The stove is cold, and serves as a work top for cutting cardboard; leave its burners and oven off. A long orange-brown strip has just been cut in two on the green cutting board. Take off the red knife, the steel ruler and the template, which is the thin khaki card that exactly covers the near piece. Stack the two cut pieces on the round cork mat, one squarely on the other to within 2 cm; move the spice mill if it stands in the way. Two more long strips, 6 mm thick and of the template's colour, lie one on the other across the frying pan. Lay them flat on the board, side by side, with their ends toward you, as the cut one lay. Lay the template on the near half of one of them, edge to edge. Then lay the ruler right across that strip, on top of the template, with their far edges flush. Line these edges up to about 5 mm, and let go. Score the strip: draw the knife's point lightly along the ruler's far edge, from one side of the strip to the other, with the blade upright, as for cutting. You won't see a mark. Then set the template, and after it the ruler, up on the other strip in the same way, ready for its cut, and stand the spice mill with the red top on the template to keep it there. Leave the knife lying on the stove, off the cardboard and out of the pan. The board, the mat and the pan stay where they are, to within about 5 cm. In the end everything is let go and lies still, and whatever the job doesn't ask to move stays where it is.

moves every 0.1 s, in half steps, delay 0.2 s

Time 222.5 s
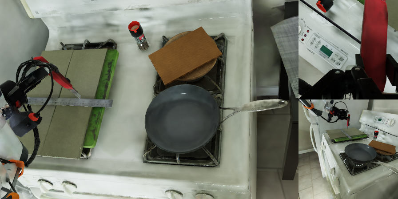C557 R371675387540538583421561510033e415603249

R494518495520480488490
R494512498514486496490
R494510501508492499490
R495508503506496502490
R493510505505498504490
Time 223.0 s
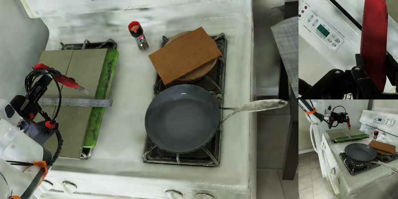C557 R371679386532525591427568507032e415602248

R495512506505498504490
R494510508
R493512509
R491514511
R491512511
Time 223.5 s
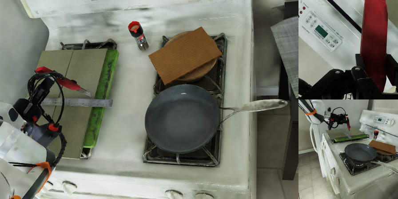C557 R371681385532525592427568507032e415602248

R493508512
R493504512
R493500512
R493500512
R493500512
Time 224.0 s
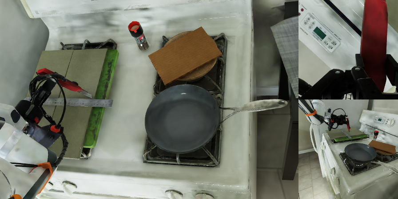C557 R371683385531525592427568507032e415603249

R491500511
R491500511
R493498509
R494498508
R498498506
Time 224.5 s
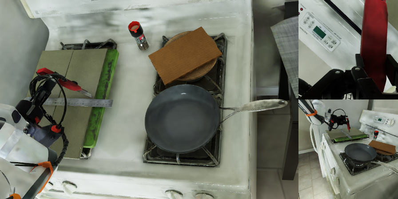C557 R370683386531523592426567508032e414603249

hold
hold
hold
hold
hold
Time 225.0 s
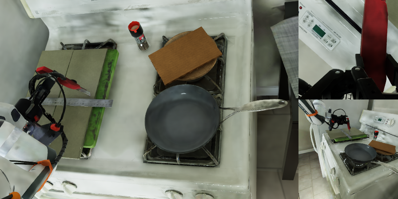C557 R370683387531523592426567508032e413604250

R502502497
R501502496
R501506496
R502508494500502500490
R501512493
R501512493
R501514493
R502512494
R502512494
R504510495
